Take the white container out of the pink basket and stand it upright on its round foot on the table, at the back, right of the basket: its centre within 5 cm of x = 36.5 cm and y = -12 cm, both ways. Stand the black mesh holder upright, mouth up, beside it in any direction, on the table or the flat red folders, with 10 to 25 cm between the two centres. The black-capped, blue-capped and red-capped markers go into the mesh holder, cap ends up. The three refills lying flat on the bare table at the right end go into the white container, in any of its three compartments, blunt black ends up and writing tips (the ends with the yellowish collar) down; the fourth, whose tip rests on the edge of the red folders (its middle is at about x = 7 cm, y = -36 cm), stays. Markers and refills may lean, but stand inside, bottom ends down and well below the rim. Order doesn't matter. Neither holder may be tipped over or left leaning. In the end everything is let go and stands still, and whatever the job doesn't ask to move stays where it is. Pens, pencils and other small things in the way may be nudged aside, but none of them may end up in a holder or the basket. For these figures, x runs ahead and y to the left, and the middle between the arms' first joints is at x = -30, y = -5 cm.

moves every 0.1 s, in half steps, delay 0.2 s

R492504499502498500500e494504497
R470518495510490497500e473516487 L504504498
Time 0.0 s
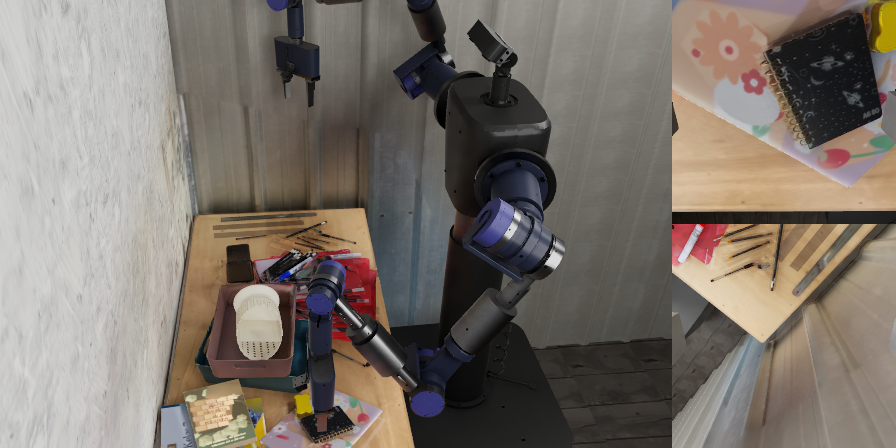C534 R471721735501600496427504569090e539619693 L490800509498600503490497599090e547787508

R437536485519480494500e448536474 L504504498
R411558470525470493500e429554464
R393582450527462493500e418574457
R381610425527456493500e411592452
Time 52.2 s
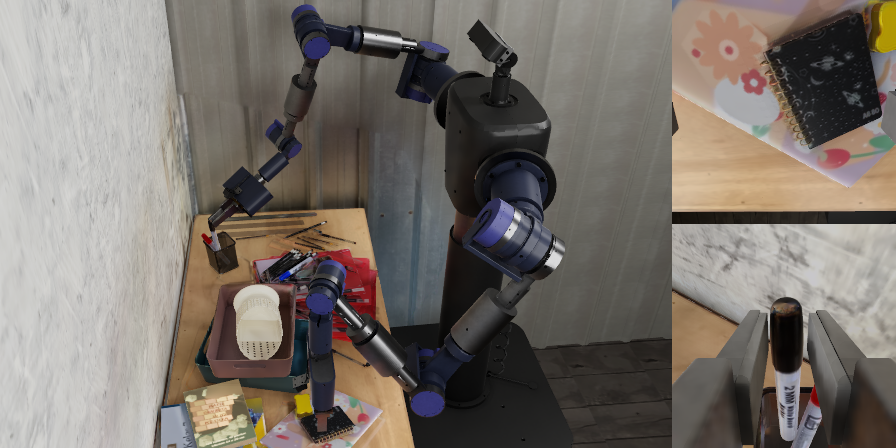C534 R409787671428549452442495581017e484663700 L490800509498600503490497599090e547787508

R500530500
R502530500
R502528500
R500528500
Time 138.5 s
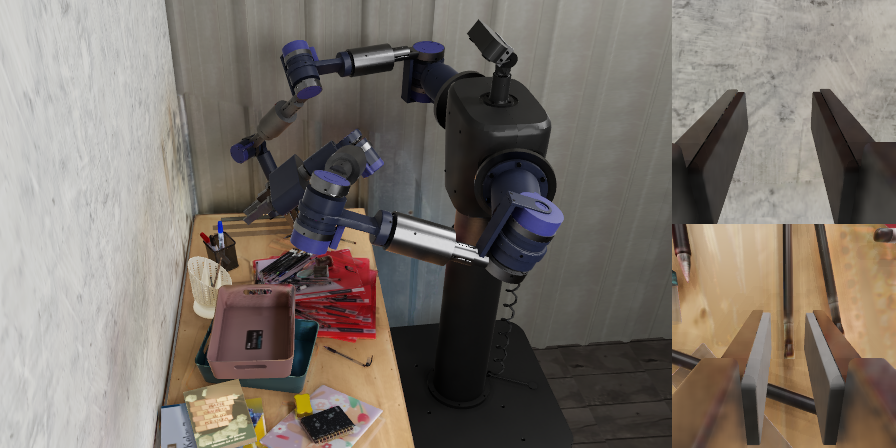C534 R470826714541587472443500418014e479690697 L444737604422562490513500401028e495671527

R500502498
R502504498
R502504498
R502504498
R502504498
R502504498
R502504498
R502504496
R504504498
R504504498
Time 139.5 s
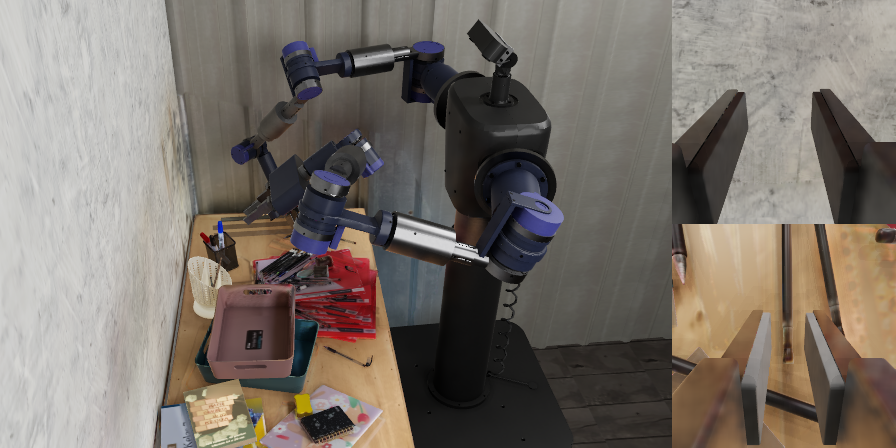C534 R471827714540587472443500418014e479691697 L444737604422562490513500401028e495671527

R502504498
R502504498500498500500
R502504498
R502504498
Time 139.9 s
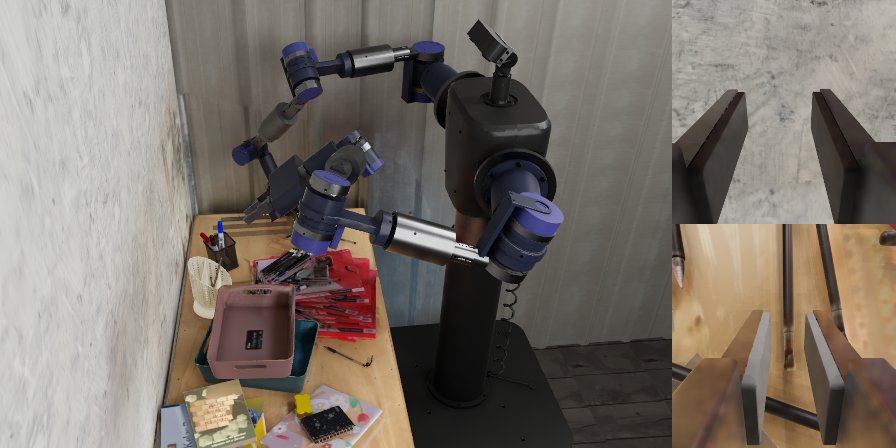C534 R471828713541587472443500418014e479691697 L444737604422562490513500401028e495671527

R502504498
R502506498
R500506500
R500506500
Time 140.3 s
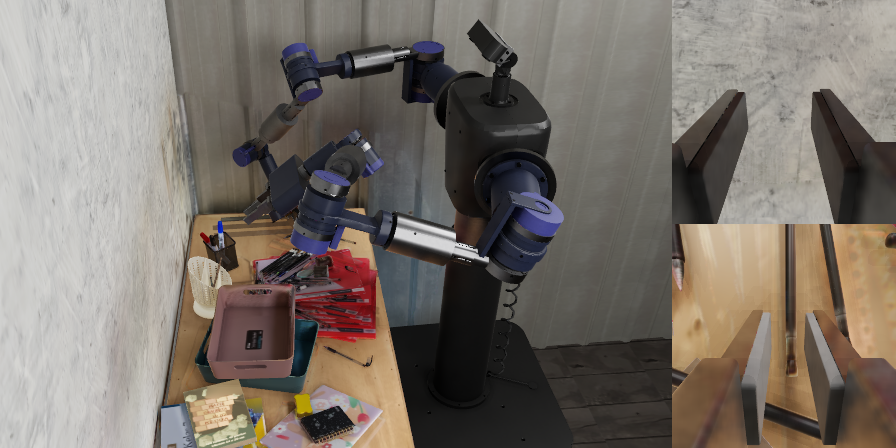C534 R472828713541587473444500417014e479692696 L444737604422562490513500401028e495671527

R500504500
hold
R498502500
R498504500
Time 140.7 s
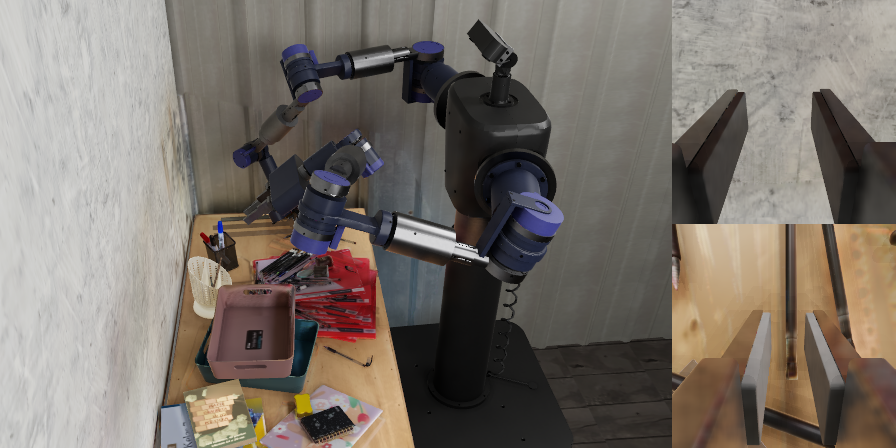C534 R472829713541587473444500417014e479693696 L444737604422562490513500401028e495671527

hold
R500504498
hold
R500502500
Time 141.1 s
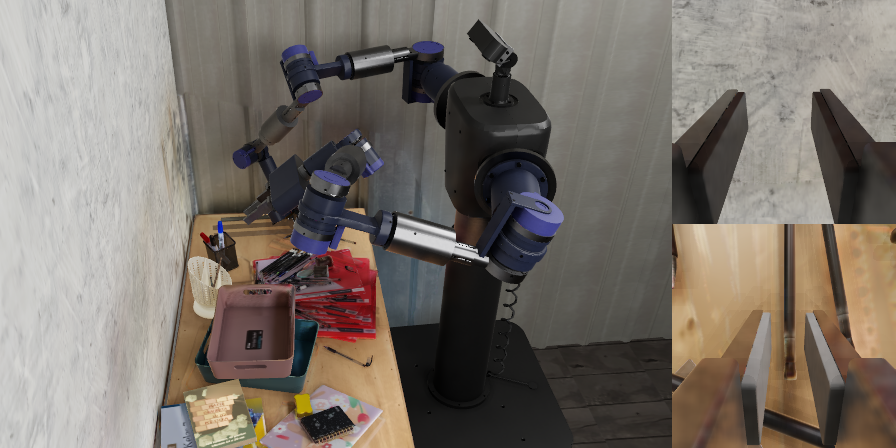C534 R472830713541587473444500417014e479693696 L444737604422562490513500401028e495671527

R500502500
R500504500
R500504500
hold
R500502500
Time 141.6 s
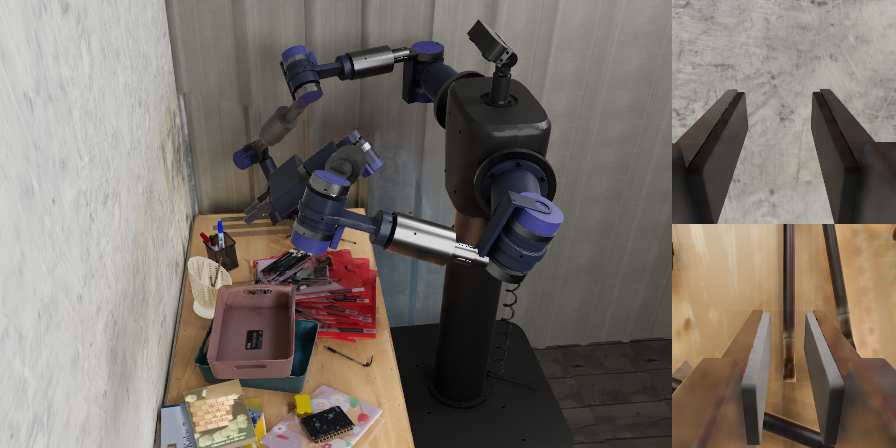C534 R472830713541587473444500417014e479694696 L444737604422562490513500401028e495671527

R500504500
R500504500
R500500500
hold
R500500500
R500498500
hold
R500500502500500500486
R500500502500500500486
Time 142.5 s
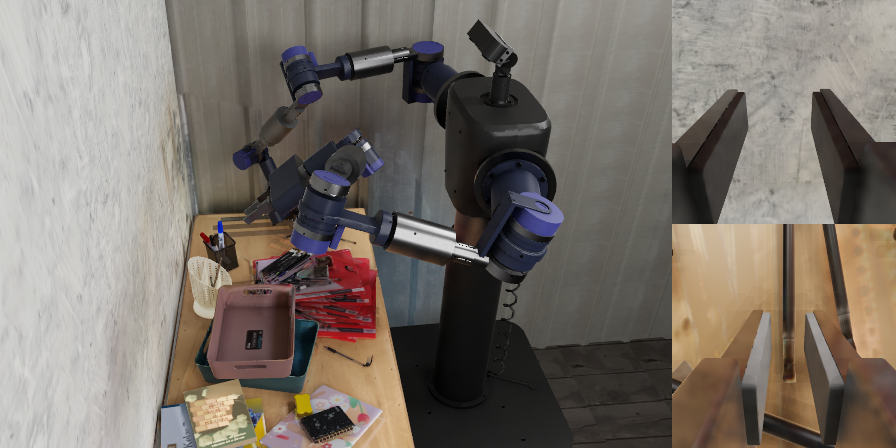C534 R472831713541587473444500417014e479694696 L444737604422562490513500401028e495671527

R500500500500500500495
R500500500500500500495
R500500500500500500495
R496460504
R491420507
R486414476494492515495
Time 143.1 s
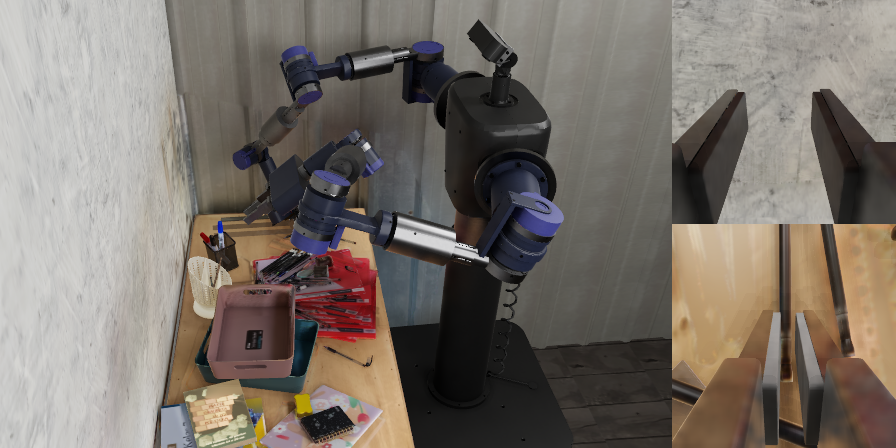C534 R472829713541587472444500417006e479692696 L444737604422562490513500401028e495671527

R488424444489486529495
R489432432486484533495
R488436438486484533495
R490442445486484533495
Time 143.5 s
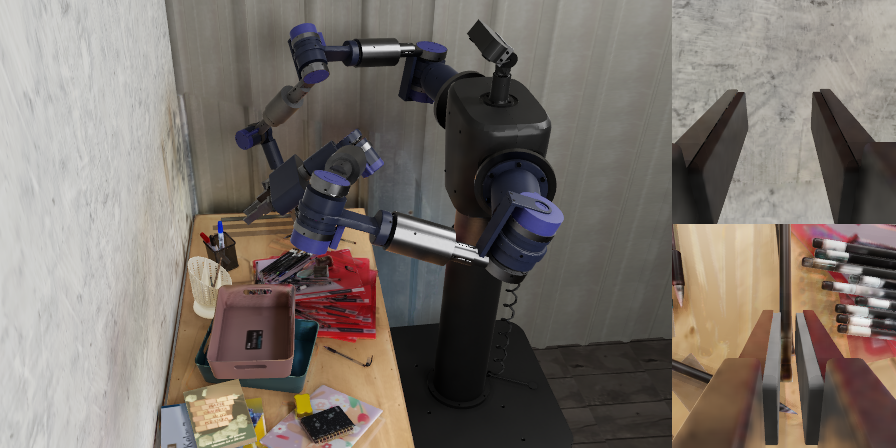C534 R470813707531590470451489414006e485675692 L444737604422562490513500401028e495671527

R489446449486484533495e535412508
R491452455487484531495e528418523
R492454461487484531495
R493462467486486533495
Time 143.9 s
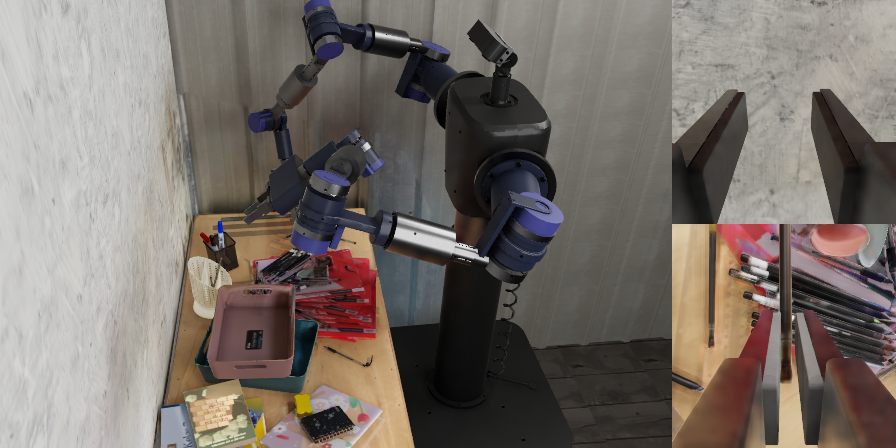C534 R468802696514592464468470410006e494657690 L444737604422562490513500401028e495671527

R493468469484486533495
R495474475485486531495
R496476479487486531495
R497486490492494517495
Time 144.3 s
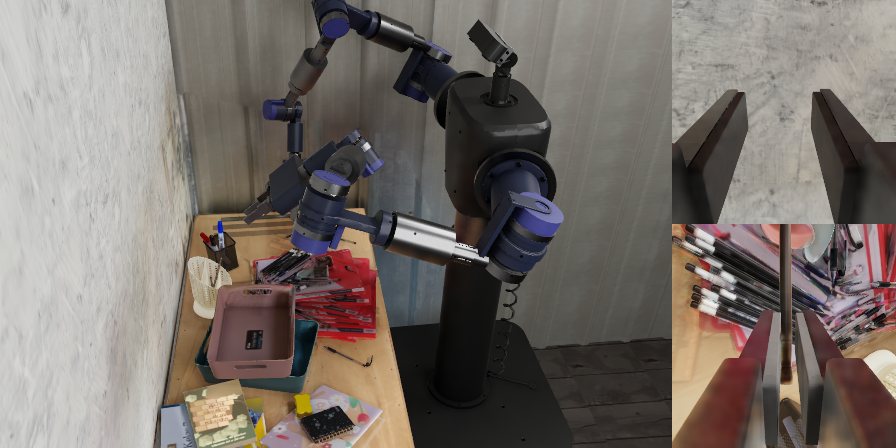C534 R467795689497589455489455411006e497646696 L444737604422562490513500401028e495671527

R496496498e496494516
hold
hold
hold
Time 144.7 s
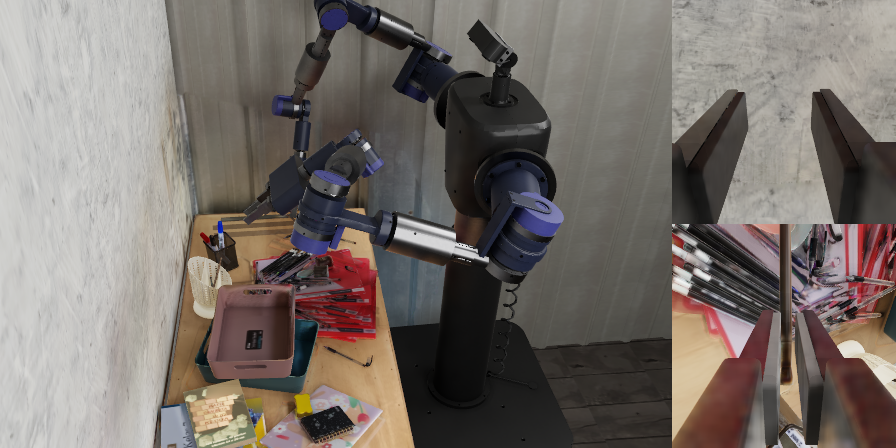C534 R467792687490587451497451413006e496643700 L444737604422562490513500401028e495671527

hold
R496500496500498502495e500500498
R485500486499496508495e501504494
R471498473497494514495e501508488
R456496459494494521495e500514482
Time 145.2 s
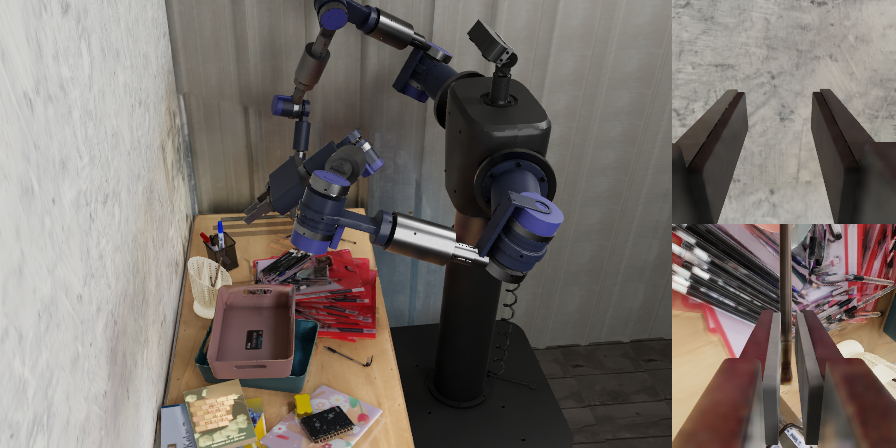C534 R466792686489586451499450413006e496643700 L444737604422562490513500401028e495671527

R443496450493492527495e501520476
R434492443493490531495e501522472
R426488436494488538495e501526470
R421484433494488542495e501528468
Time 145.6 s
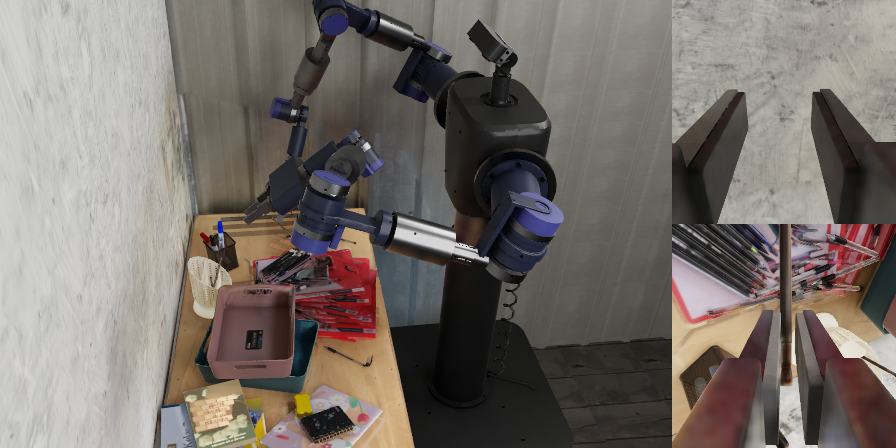C534 R455791678477581446513448416006e496646696 L444737604422562490513500401028e495671527

R417480433495490544495e503530468
R416478435497492544495e506530466
R420474437499492546495e506530466
R426470442501494546495e507530469
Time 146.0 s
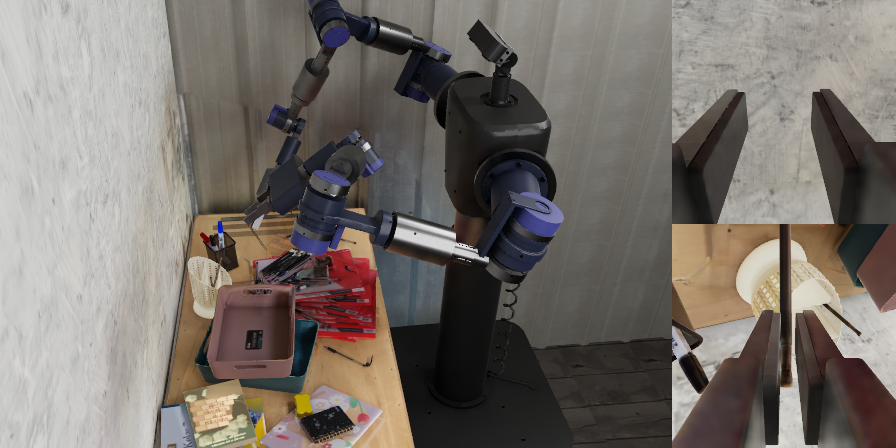C534 R437787664458569441537454419006e497651690 L444737604422562490513500401028e495671527

R431468448503498543495e509526469
R438468455504498539495e509526471
R446470464504500537495e507526475
R455476471507502533495e506522479
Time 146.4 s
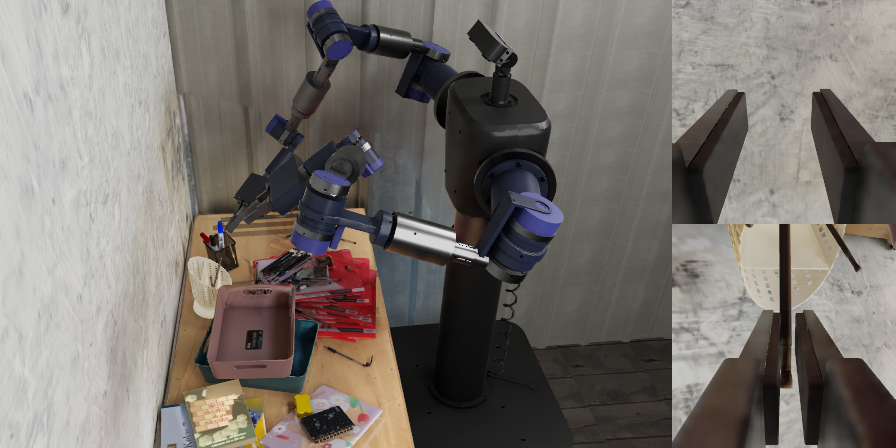C534 R422780652440553440553471421006e498657683 L444737604422562490513500401028e495671527

R466480478505502525495e506516483
R477484486504502517495e505512488
R487490493503500510495e503506494
R494496495e500504498
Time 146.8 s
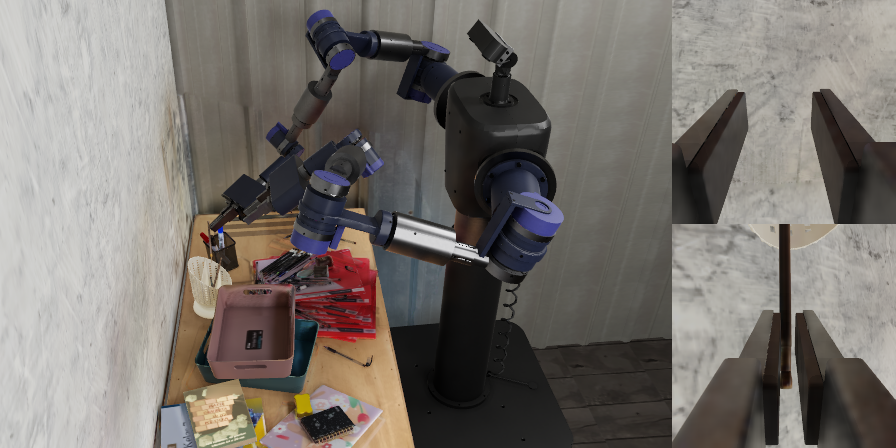C534 R413775647429541442558486419006e500661679 L444737604422562490513500401028e495671527

hold
hold
hold
hold
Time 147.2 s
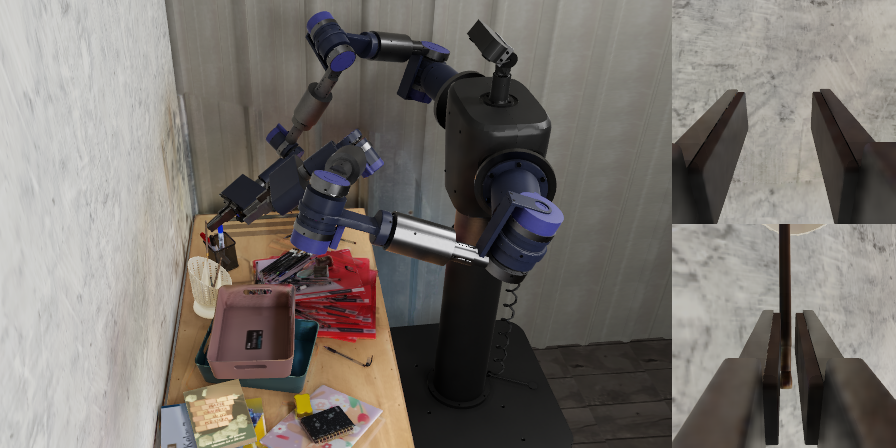C534 R412774645428539442558489420006e500662679 L444737604422562490513500401028e495671527

R500512500
R502524502
R502530500e465512530
R500530500e460512538
R498528504
R500530502
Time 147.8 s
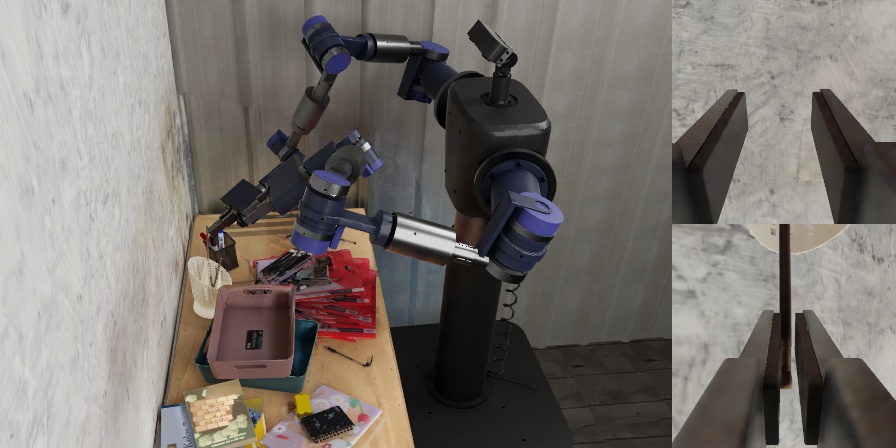C534 R412778645428539442559489420006e496665681 L444737604422562490513500401028e495671527

R502530500
R502522500e485516510
R500522500e485516512
R498526502
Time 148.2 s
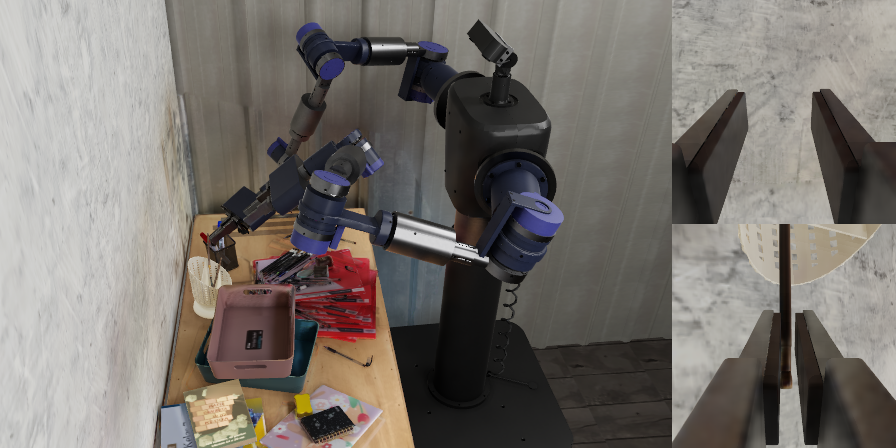C534 R412784645428539442559489420006e493670683 L444737604422562490513500401028e495671527

R500530500
R502528500
R502530500
R500530500
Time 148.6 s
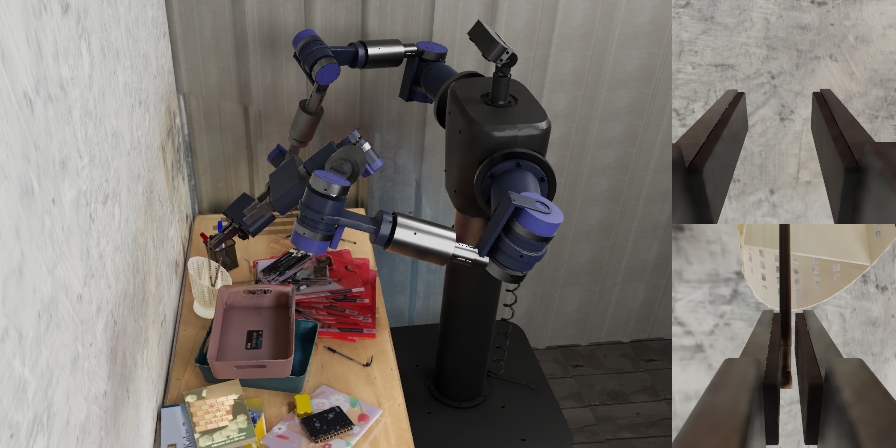C534 R412790645428539442559489420006e490674684 L444737604422562490513500401028e495671527

R500530500
R500520500
R502516502
R500518500
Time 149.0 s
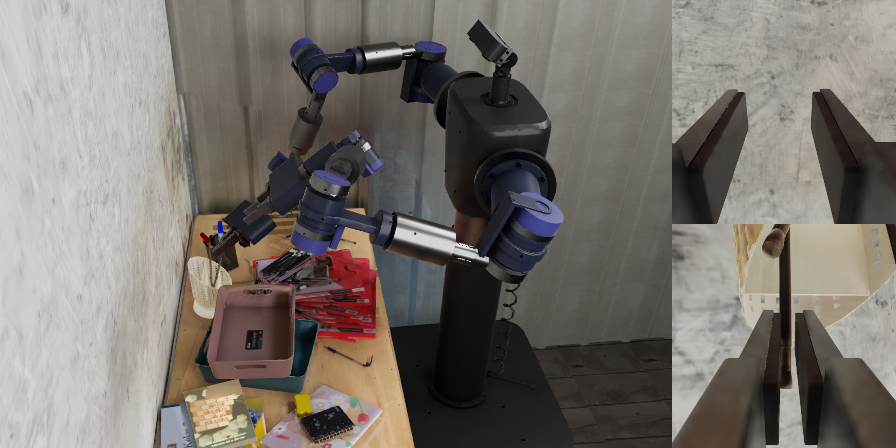C534 R412796645429540442559488420006e489679683 L444737604422562490513500401028e495671527

R500512500500500500514
R500504500498500500509
hold
hold
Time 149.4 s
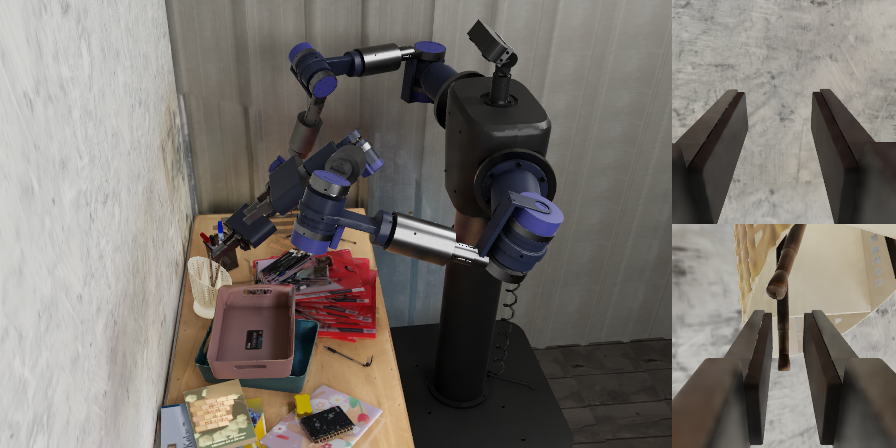C534 R412798645429539442559488420015e488682683 L444737604422562490513500401028e495671527

hold
hold
hold
R520458516
R539414530
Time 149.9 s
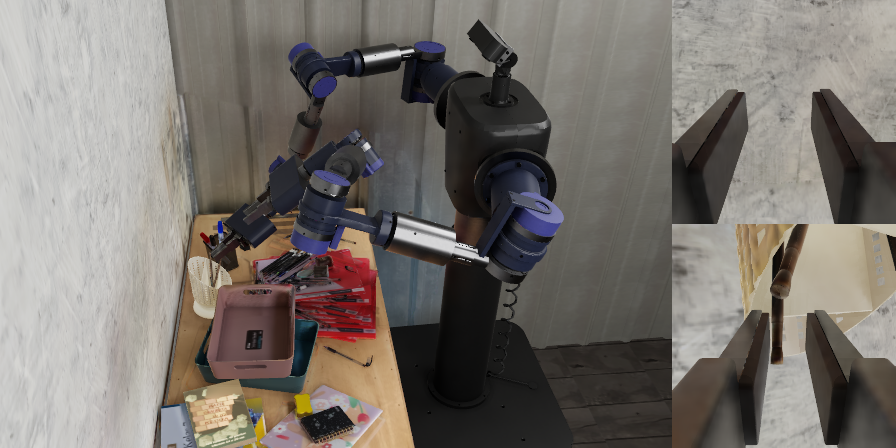C534 R412798645429539442559488420016e488680684 L444737604422562490513500401028e495671527

R549402535500492500540
R556412538500484500540
R554420540500480502528
R552426540500480502507
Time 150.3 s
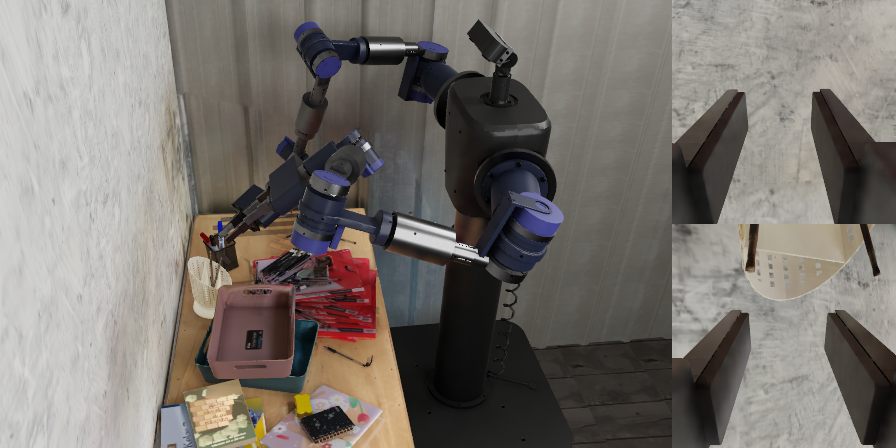C534 R421783651431539439562488422043e491667686 L444737604422562490513500401028e495671527

R548432537500482500500
R545436533500480500500
R541442531500480500500
R537446528500480500500
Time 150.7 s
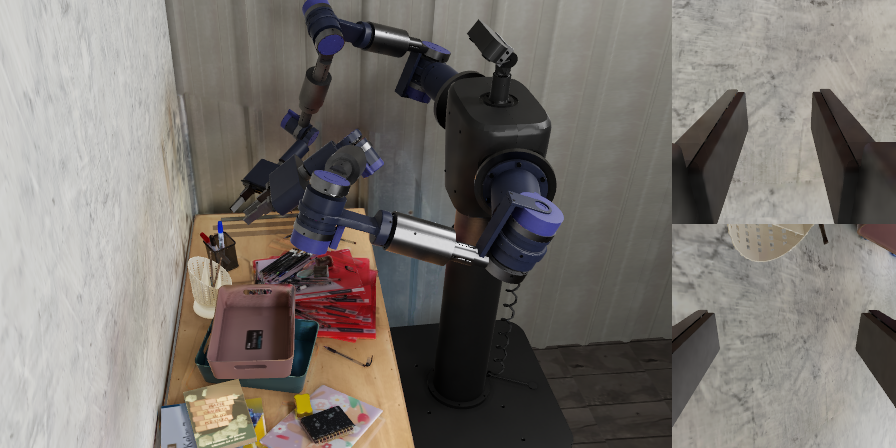C534 R432769659441539430573488432060e494655692 L444737604422562490513500401028e495671527

R520468516500490500500
R504490504
R500500500
hold
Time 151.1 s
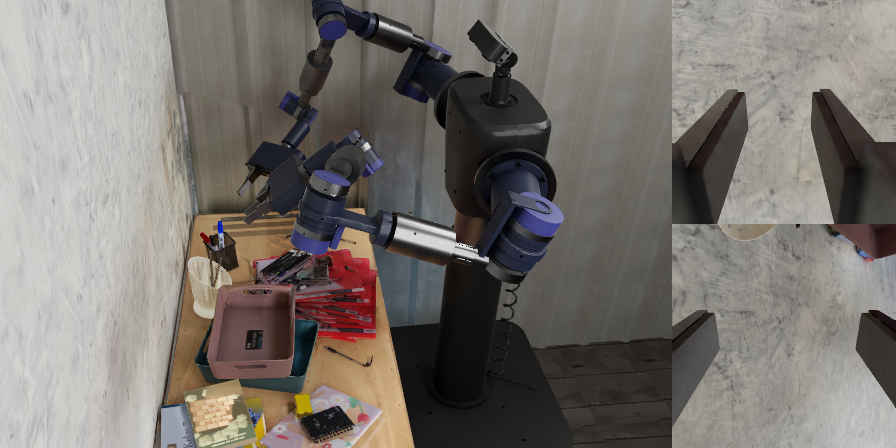C534 R438760664448539424579489440060e495648696 L444737604422562490513500401028e495671527

hold
hold
hold
hold
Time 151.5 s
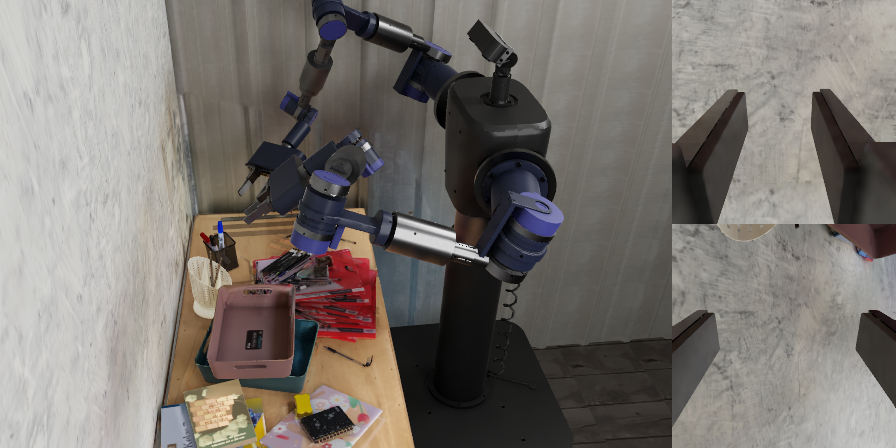C534 R438760663448539424579489440060e495648696 L444737604422562490513500401028e495671527

hold
hold
hold
hold
